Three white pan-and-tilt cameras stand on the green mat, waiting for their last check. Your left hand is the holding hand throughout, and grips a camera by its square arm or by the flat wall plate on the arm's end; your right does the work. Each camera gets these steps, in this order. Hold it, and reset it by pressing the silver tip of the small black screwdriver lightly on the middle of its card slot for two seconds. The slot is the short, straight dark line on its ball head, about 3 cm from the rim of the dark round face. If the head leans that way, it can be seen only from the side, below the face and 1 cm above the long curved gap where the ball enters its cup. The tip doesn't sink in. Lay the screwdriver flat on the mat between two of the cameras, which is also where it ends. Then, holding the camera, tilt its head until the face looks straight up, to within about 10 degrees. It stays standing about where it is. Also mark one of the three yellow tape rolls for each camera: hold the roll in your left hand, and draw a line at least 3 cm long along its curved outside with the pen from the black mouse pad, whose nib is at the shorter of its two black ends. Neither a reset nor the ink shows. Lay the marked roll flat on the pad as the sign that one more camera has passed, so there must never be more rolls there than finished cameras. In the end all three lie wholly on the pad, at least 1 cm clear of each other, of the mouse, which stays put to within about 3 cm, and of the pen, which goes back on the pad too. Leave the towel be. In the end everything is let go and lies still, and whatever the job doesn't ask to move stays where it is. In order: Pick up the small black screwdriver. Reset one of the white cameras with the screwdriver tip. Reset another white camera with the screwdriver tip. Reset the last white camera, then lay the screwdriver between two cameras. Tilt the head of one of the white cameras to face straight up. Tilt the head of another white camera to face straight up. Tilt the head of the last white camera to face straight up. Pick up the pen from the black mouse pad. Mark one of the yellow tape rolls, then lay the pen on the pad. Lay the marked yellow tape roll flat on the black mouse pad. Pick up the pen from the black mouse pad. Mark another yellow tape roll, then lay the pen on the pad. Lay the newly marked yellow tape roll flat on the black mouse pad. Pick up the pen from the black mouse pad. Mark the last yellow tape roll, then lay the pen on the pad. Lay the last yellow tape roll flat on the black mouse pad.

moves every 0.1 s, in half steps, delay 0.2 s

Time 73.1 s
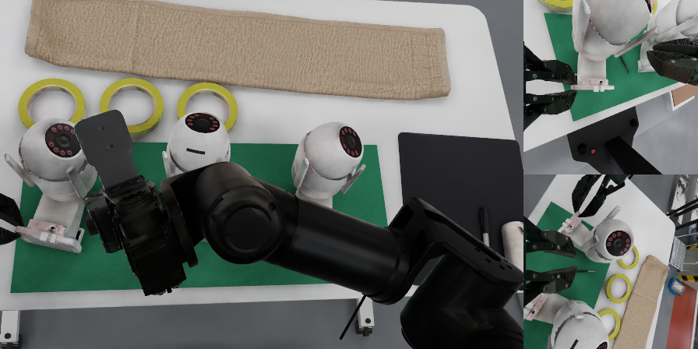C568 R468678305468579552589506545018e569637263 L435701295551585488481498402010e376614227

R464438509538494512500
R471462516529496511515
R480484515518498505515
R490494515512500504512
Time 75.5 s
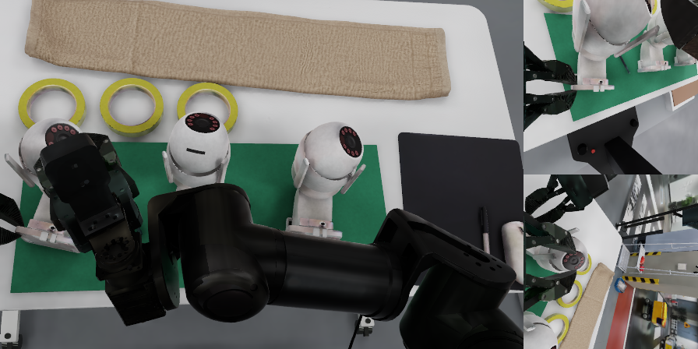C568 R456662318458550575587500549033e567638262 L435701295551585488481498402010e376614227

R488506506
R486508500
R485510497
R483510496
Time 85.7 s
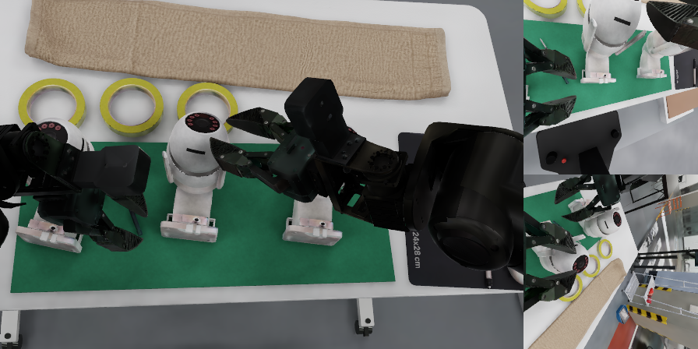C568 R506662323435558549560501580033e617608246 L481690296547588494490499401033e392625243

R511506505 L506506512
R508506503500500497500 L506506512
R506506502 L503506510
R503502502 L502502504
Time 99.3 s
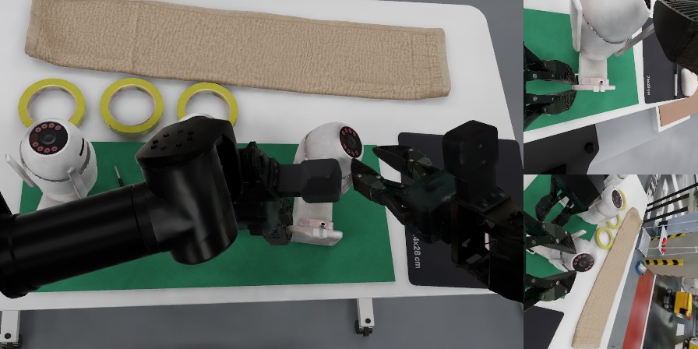C568 R557665320463565567588500548033e629582219 L537701299546589495492498400010e439634262

R492484536
R492492526
R491502513
R488506506
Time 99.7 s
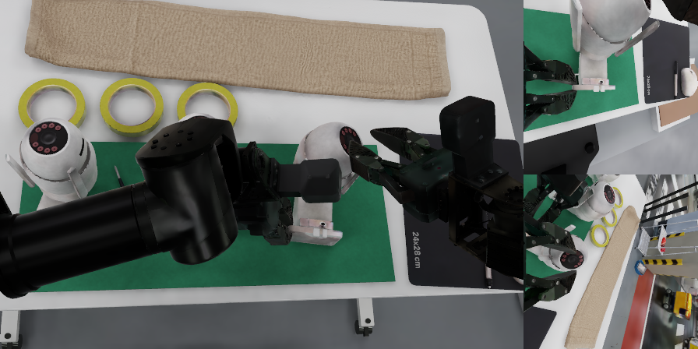C568 R555664325463564567588500548033e629585222 L537701299546589495492498400010e439634262

R484508501
R484508498
R485508497
R482506497
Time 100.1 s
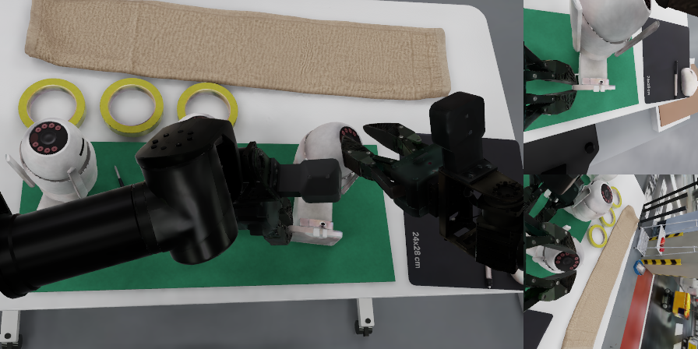C568 R553664326463564568588500548033e629587224 L537701299546589495492498400010e439634262

R483508496
R483510496
R485512494
R485512494
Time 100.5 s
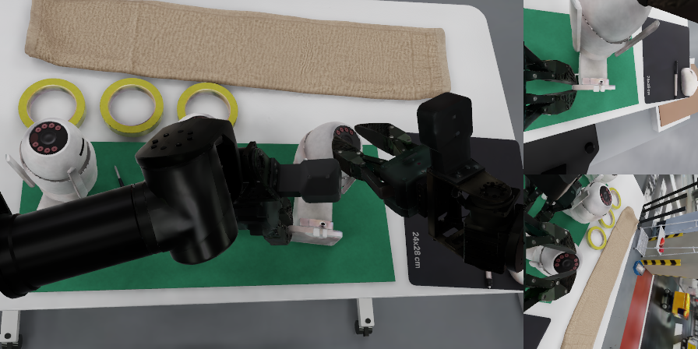C568 R550665326463563568588500548033e628589226 L537701299546589495492498400010e439634262

R492512494
R496510495
R499506494
R501504496
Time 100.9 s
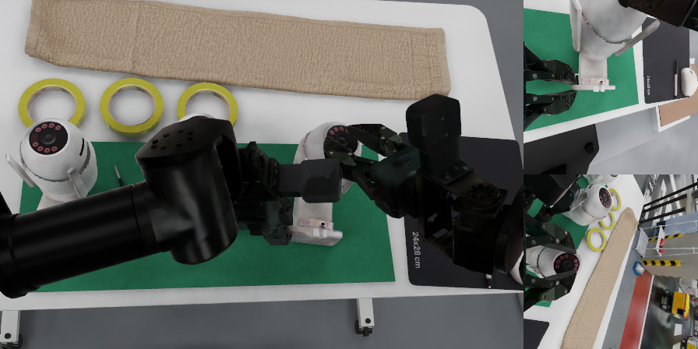C568 R548666326463563568588500548033e628591227 L537701299546589495492498400010e439634262

R502494494
R504484491
R509486484
R513490482
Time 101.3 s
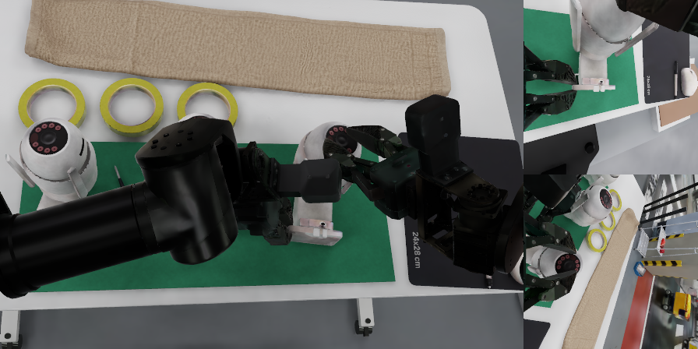C568 R548665325463564567588500548033e628590226 L537701299546589495492498400010e439634262

R513500478
R512504479
R508504486
R506504487
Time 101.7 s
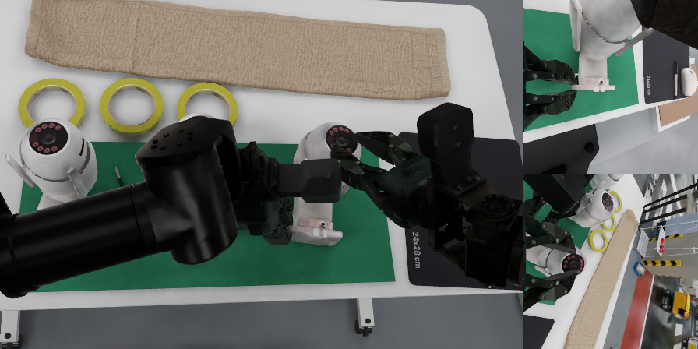C568 R550664322463564568588500548033e629586223 L537701299546589495492498400010e439634262

R506502485
R507504483
R509504484
R505504489
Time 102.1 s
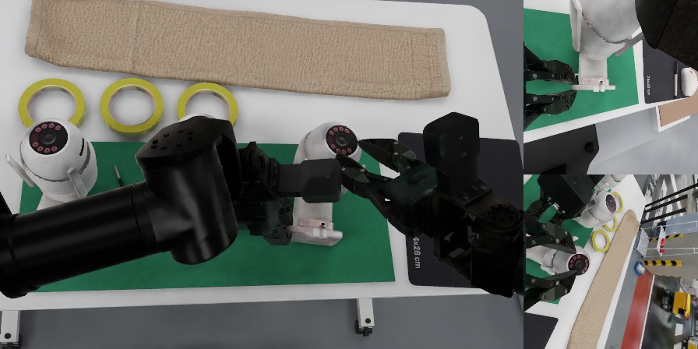C568 R551664319463564568588500548033e629584221 L537701299546589495492498400010e439634262

R502502494
hold
hold
hold
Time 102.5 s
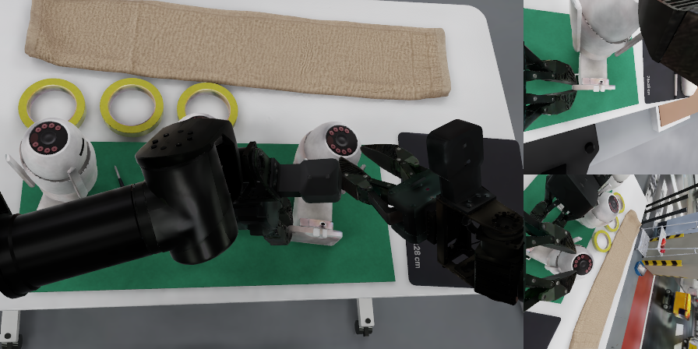C568 R552665318463564567588500548033e629582220 L537701299546589495492498400010e439634262

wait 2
R509500494501498498489 L500500500500500500524
R517498490503494495489 L500500500500500500524
R539500476507484490491 L500498500500500500521
R555498468511478488500 L500496500500500500509
R572504460510478485500 L493486500
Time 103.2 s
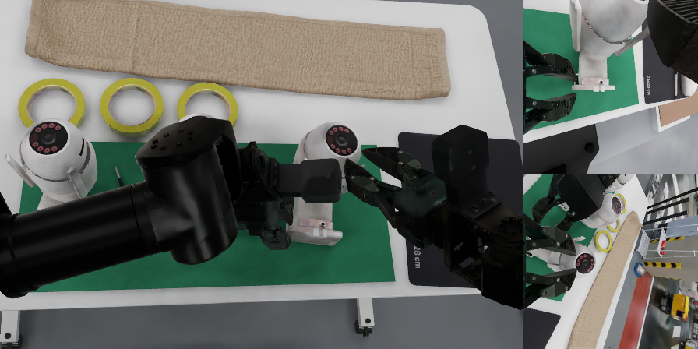C568 R555663316460562567584495554024e629578216 L537701299546589495492498400031e439634262

R573504459510476485500 L486476500
R560506467508482489500 L486478502
R561506469509482487500 L477468494
R561502465510478485500 L464458485e459482510
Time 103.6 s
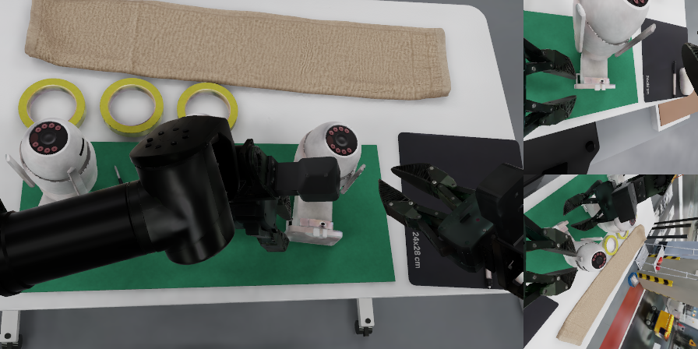C568 R567663309454560565573483566023e628568208 L535698299546589495491498400033e436633263

R561504469506484487500 L468458490e460480511
R557504472508484489500 L463460486504502501500
R555502470511478488500 L457458474
R558506470508480489500 L456458472
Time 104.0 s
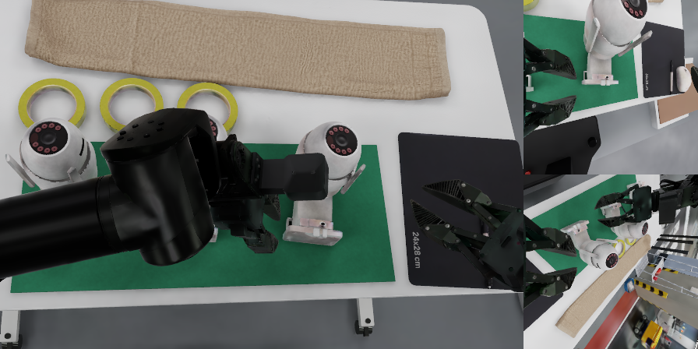C568 R576662303449559563560472575023e627563204 L529691296546589495491499400033e429630264

R552510478506482487500 L456458472503502500500
R548514485506480485500 L454456468
R542514488505480486500 L453456469502502501500
R538520495505476486500 L448458480503500500500
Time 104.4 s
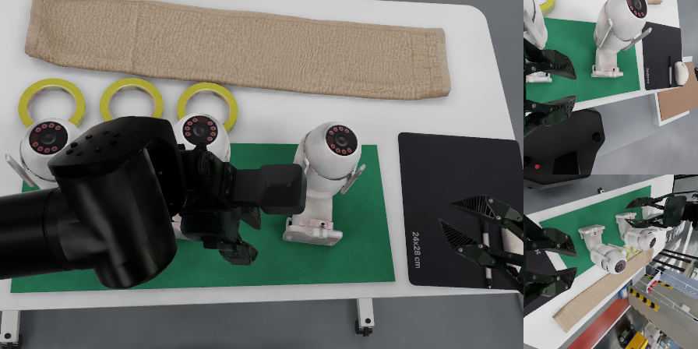C568 R586664297445561557545463582023e627563203 L519682289545589495490500401033e420628263

R536528501504472483500 L443458491503496500500
R526522508502480487500 L455470495
R524520512502480487500 L458476512503494500500
R523524509503474485500 L446480528502488497500
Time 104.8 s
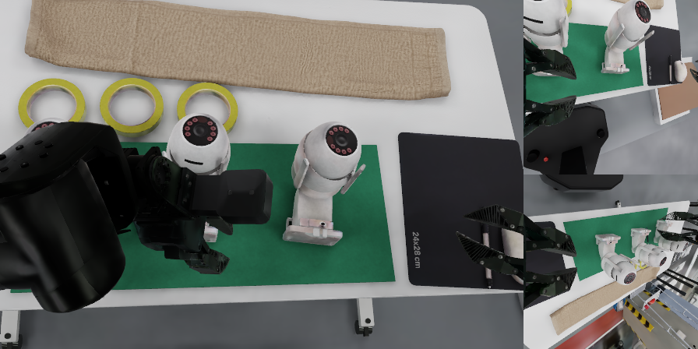C568 R593669296443566549526458587023e628567206 L509675286545589497491501400033e411626260

R521520512505480486500 L452484530502488497500
R521520512504482488500 L457488533501488498500
R522522511502478487500 L453488543501488498500
R524522512502478487500 L448490549501486498500
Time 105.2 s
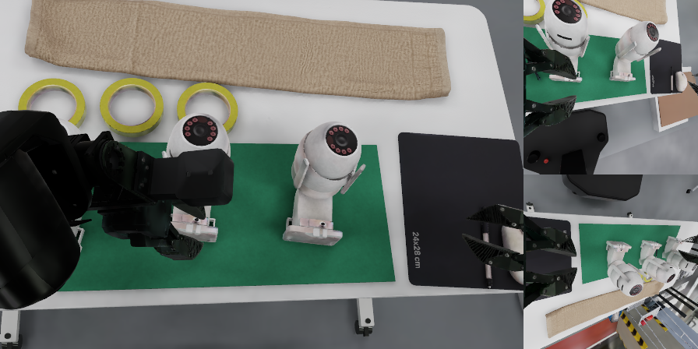C568 R597674296442571540508456589023e629573210 L500672292547588502498503400033e404624257

R522520513503478485500 L450492550501484496500
R522524513503478485500 L449492552501484496500
R521522515504478488500 L447494551501484498500e472484485
R522522513502478487500 L449492552501484498500
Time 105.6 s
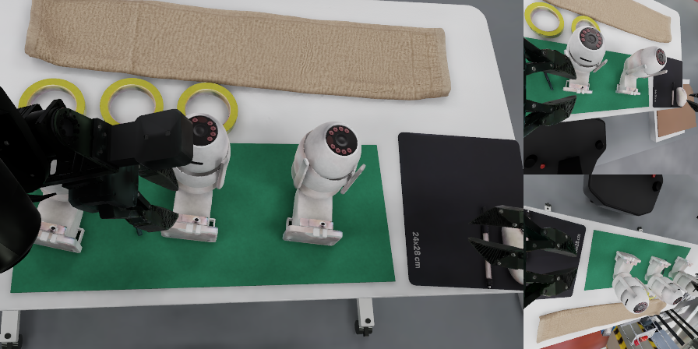C568 R602679296444577531488456589023e630579215 L490670302548587508509504400033e398622253

R524522512503478485500 L448490556502482497500
R522520513505478486500 L448490556502482497500
R522522513503478485500 L447492553502484497500
R521522515503478485500 L447492553502484497500
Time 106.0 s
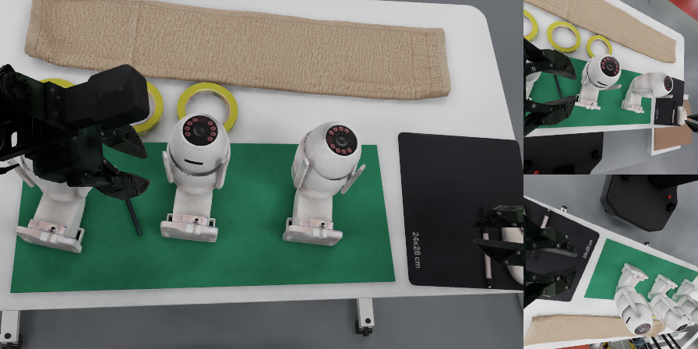C568 R607685297448582522469457585023e629585220 L480668312548586514520505402033e394620250

R520520517504480488500 L447494551500484497500
R521522515504480488500 L449492552501484496500
R522524513503478485500 L446490555502484497500
R521522515502478487500 L447492553502482497500
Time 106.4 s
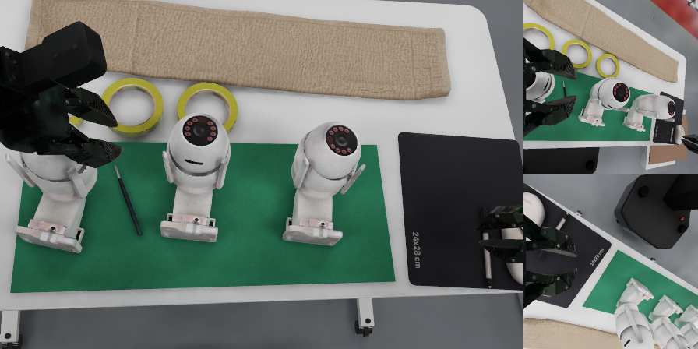C568 R611690297453587515451461578023e628591226 L470666323549585520530506405033e391619249

R521518515502478487500 L449496552502482497500
R521520515502476487500 L446500552502482497500
R516516516503478490500 L449502547500482497500
R514512515501478488500 L449512547501480496500
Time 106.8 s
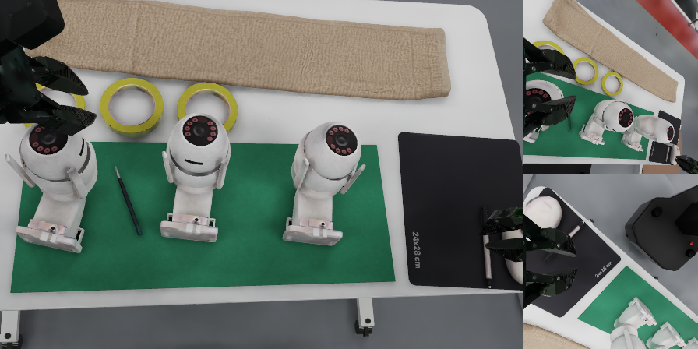C568 R617696297461592507434467568023e625597233 L460665333548583527541506409033e390619248

R515510510499474487500 L451520549502478497500
R509506511499480492500 L460524536501480496500
R506502512497480493500 L465534532501480496500
R510504507495476489500 L462546532499476494500
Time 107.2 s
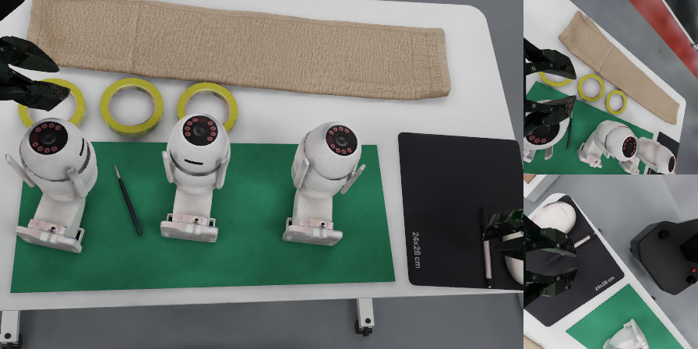C568 R620699297469595499421475556023e622600241 L450669342545582535554506416033e391621247

R505502511497478490500 L464548526499478494500
R504502508496478492500 L468550524502478494500
R512504501494476491500 L465556525502474494500
R508502506494478491500 L469560520497474493500
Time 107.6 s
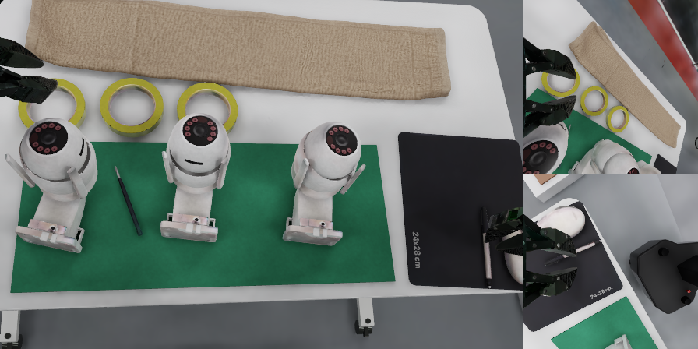C568 R623701296477597490411483543023e618601248 L443677349542580543566506425033e394626245

R508504503493476490500 L467558523499476494500
R506504502494476491500 L468554524501476496500
R505504503494478491500 L469552520499478494500
R503502502496486495500 L482532512499486494500
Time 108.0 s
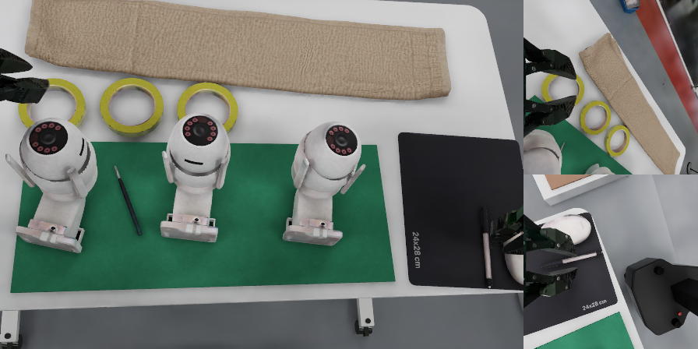C568 R625702296486597482404491528023e614601254 L436689354536579550579503439033e398632243

R500502503498488496500e495484514 L483526510500488497500
R506502502497488493500e497482510 L484524513501488498500
R511498498496488492500 L486528510500490497500
R505500503498490496500 L487522508500490497500
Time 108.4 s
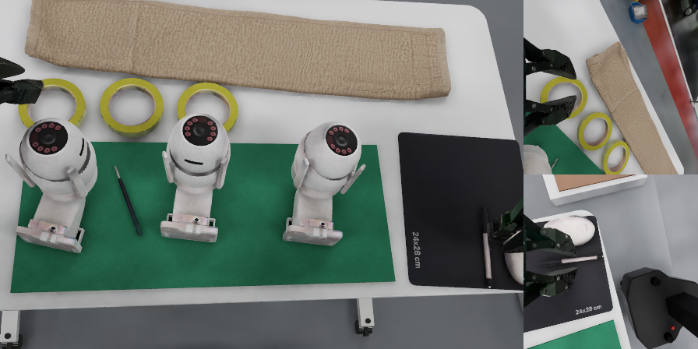C568 R627703295492597477402496519023e613600256 L433695357533578554584501446033e401635242

R500500503498492499500 L488518506501492498500
R500500503498494499500 L492514504501494498500
R499500504500494497500 L492514504
R499500504500494497500 L493512507498494499500
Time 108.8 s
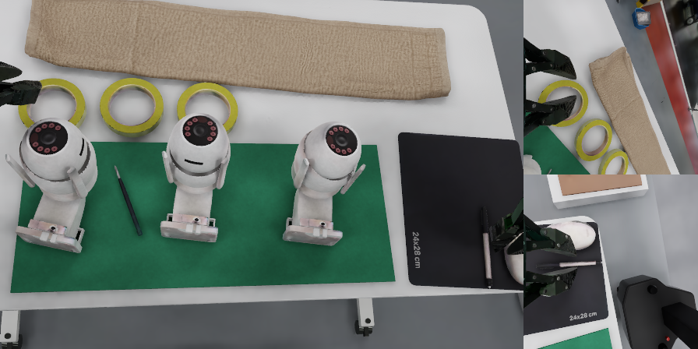C568 R628703295495597475401499514023e612598258 L431698358531577556587501451033e403637242

R499500502498494499500e497484508 L491512506498494499500
R500500503498494499500e496482509 L493508507501494498500
R503498502 L494504505
R499498504
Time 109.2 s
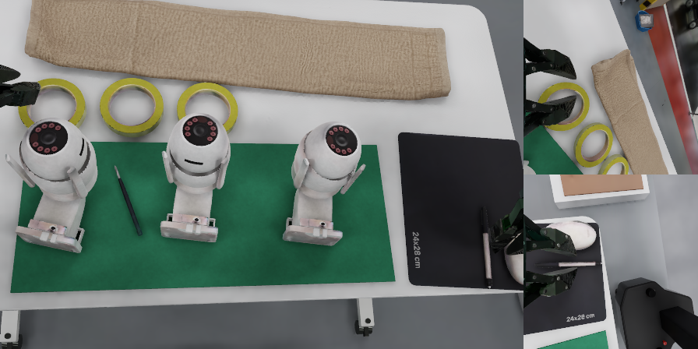C568 R628703294498596474400500510023e612597259 L429700360530577557589500454033e404637242

R499500504
R499498504
R499498504
R499498504
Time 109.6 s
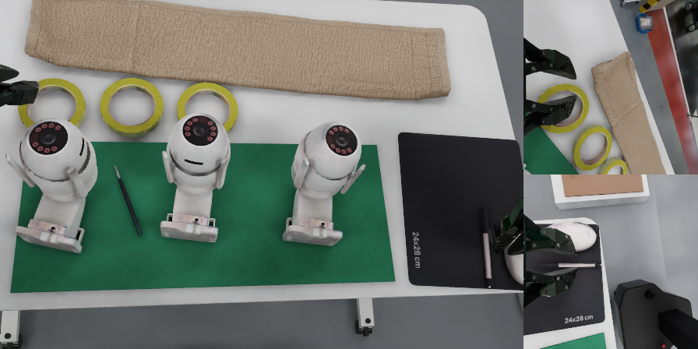C568 R628703294498596474400501509023e611597259 L429701360530577557589500454033e404638242

hold
hold
hold
hold
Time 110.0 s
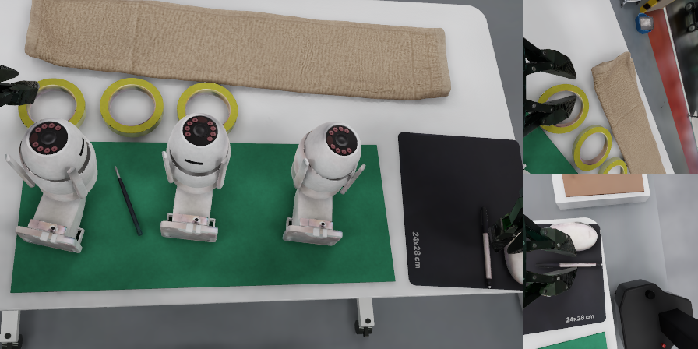C568 R628703295498597474400501509023e611596259 L429701360529577557589500454033e404638242

L501506498
L501510498
L501514498
L500514500
L501516498
L501514498
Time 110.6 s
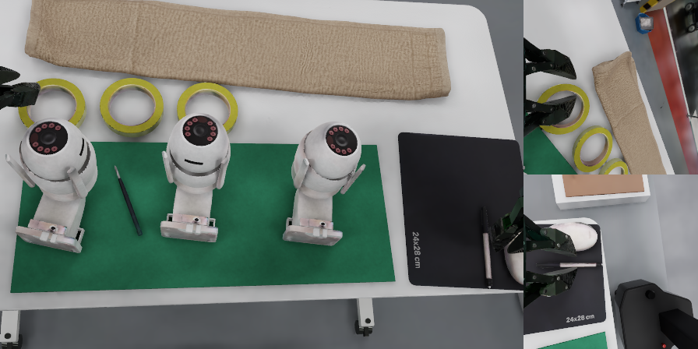C568 R628703295498597474400501509023e611596259 L429703360530576557589500454033e405638242

R498504499e500486503 L501514498
R497506498e502486501 L500514500
R503504492 L501516498
R497508493 L501516498
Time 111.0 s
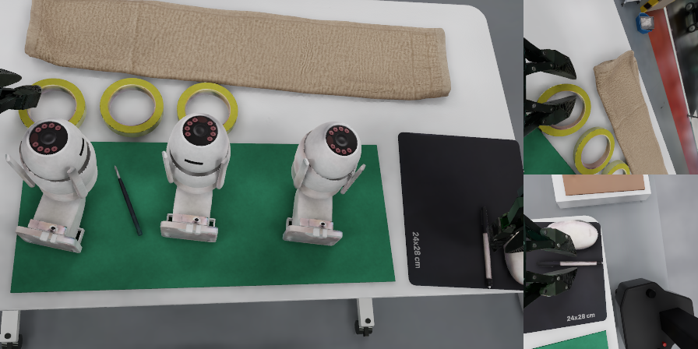C568 R628704295498597474400501509023e611596260 L429706360530577557589500454033e406639242

R496512492 L501516498
R494514491 L500514497
R491512491 L502514497
R491512491502502501500 L501516498
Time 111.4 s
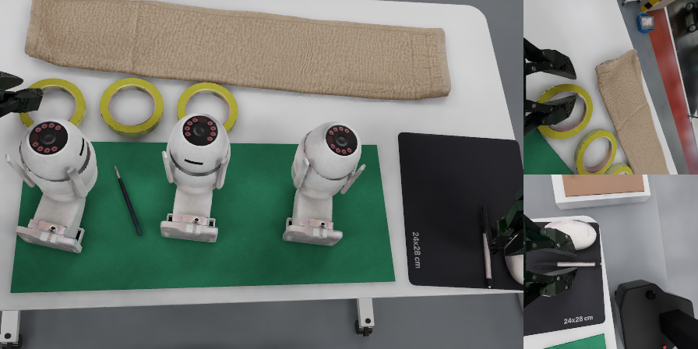C568 R627706294499597474400501509023e612596259 L429708360530577557589500454033e406639242

R494514491 L501516498
R496514492e497494505 L500512497
R496516495e492494511 L501510498
R502510497 L501508498
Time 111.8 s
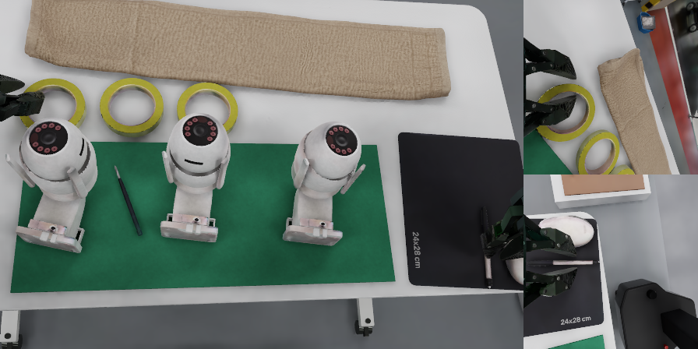C568 R626709293497597475401500510023e612596258 L429710360529577557589500455033e407640242

R500512497 L502506497
R498514499
R499512494
R501508496
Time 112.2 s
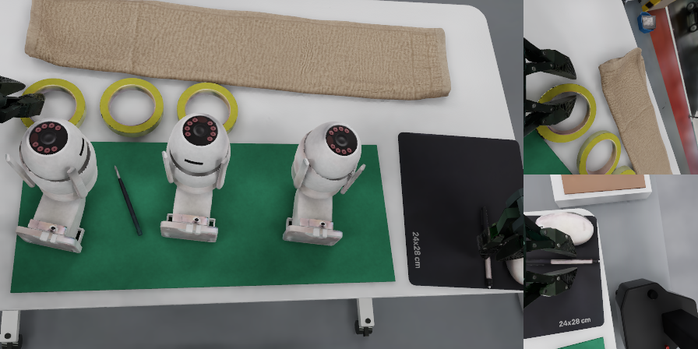C568 R626711293498597475400500510023e611596259 L429711359529577557589500455033e407640242

R500508497
R500510497
R501510496
R501508496
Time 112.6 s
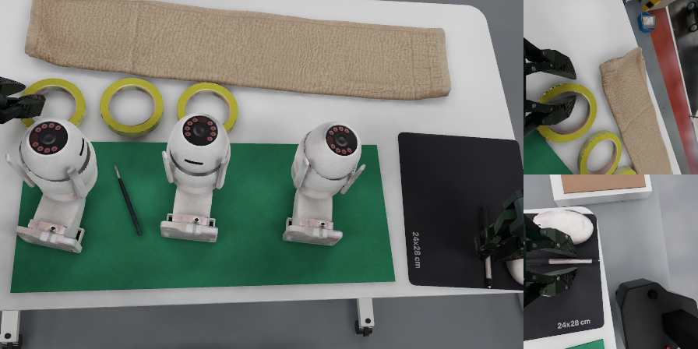C568 R626712293498597475400500510023e611596260 L429711359529577557589500454033e407640242

R501506496e491498509
R500500500
hold
hold
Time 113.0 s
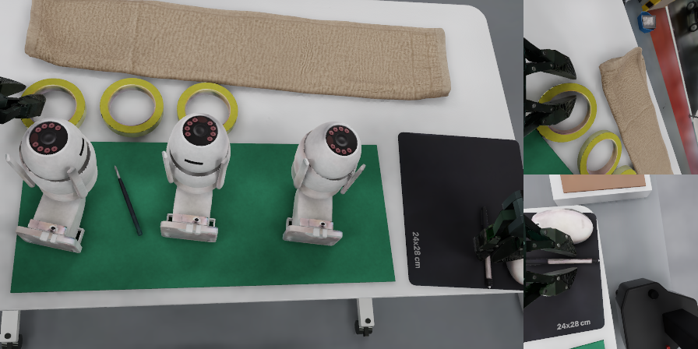C568 R626712293498597475401500510023e610596261 L429711359529577557589500454033e407640242

hold
R500500500502502501478 L500500500500500500467
R500500500502502501478 L500500500500500500467
R498502499500500500485 L500500500500500500475
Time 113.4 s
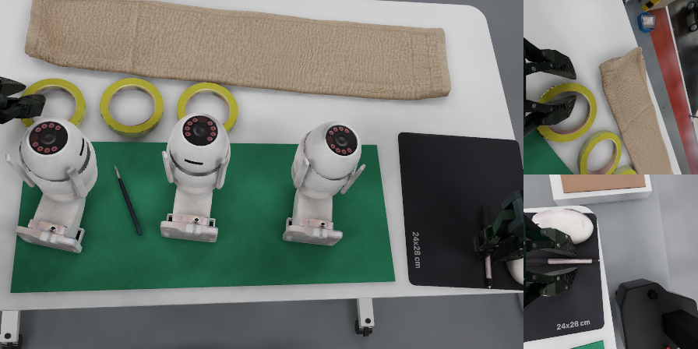C568 R626712293498597475401500510016e610596261 L429711359529577557589500454025e407640242

R497504498500498500493 L500500500500500500484
R497502498499500502493 L500500500500500500484
R497502498499500502493 L500500500500500500484
R497502498
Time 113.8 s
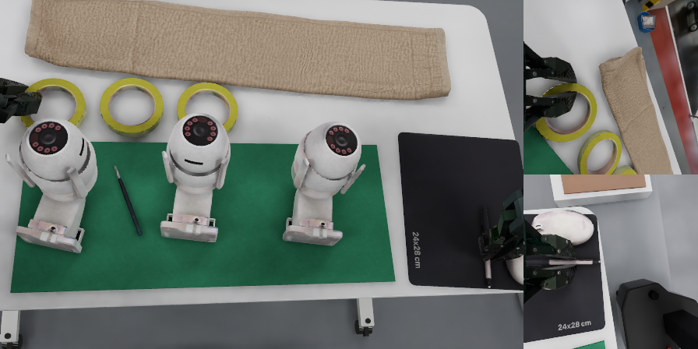C568 R626712293498597475401500510008e610596261 L429711359529577557589500454016e407640242

R497502498
R497502498
R497502498
R497502498
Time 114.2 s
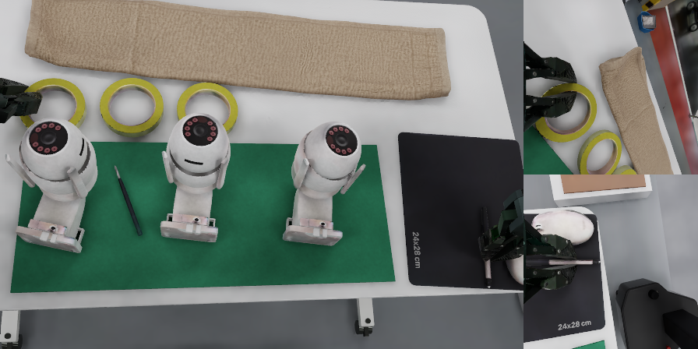C568 R626712293498597475401500510008e611595260 L429711359529577557589500454016e407640242

R497502498
R497502498
R497502498
R497488498 L500488500
R497476498 L500476500
R490456503504504501493 L507450505
R481442509507508500493 L514432508
R466452513509514501493 L528424512
R457468516512518501493 L535430513
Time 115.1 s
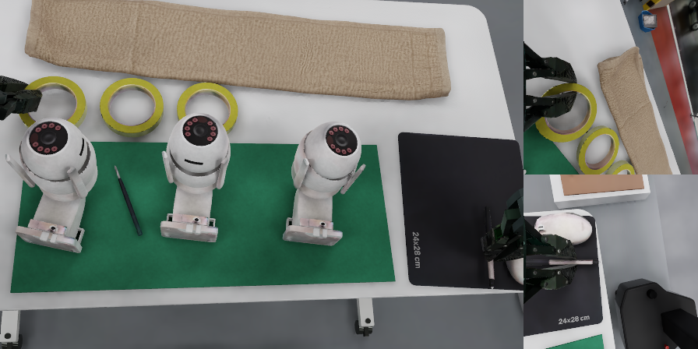C568 R624705292498597476401501512008e614592257 L431704359530577556589499454016e406639243

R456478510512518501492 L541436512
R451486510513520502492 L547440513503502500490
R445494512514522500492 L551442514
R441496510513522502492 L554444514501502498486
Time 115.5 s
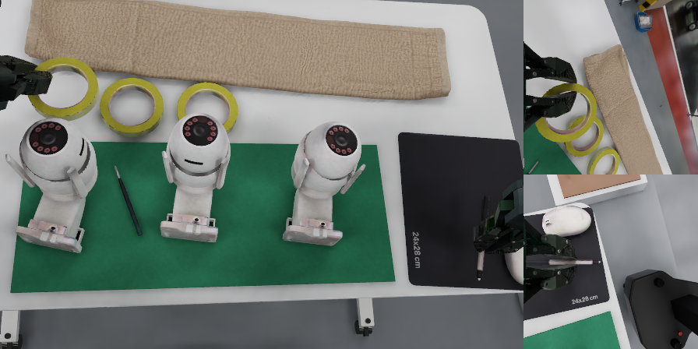C568 R615701295496599485403500525009e620589248 L439692360529577556589500454015e408638246

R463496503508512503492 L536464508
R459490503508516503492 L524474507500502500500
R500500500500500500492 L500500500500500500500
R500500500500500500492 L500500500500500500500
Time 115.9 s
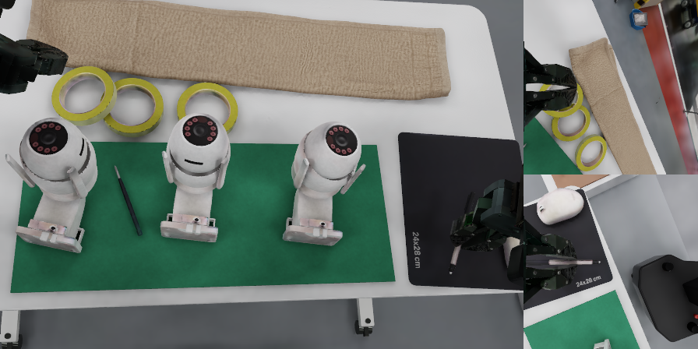C568 R606700297495600492408498538009e623589242 L446685362531577556588499453000e410636250

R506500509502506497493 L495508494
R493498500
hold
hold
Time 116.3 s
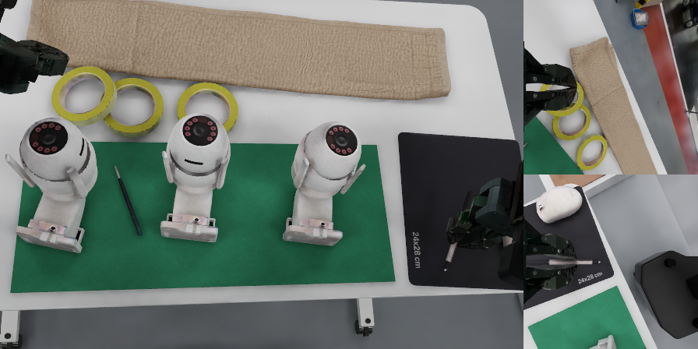C568 R606700297495600492407498538009e624589241 L446685362531577556588499453000e411636250

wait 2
L496508502500498497534
L493516503499496494534
L488536504496494488528
L485546504497492483511
L484540501496492488500
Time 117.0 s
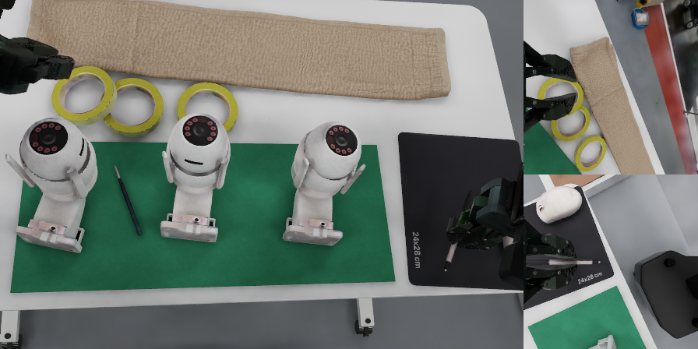C568 R606700297494600492407498538009e624589241 L446687363533576556589495454030e411637249

L490532500497494490500
L495524504498496489500
L490526500497496490500
L492522501497496493500
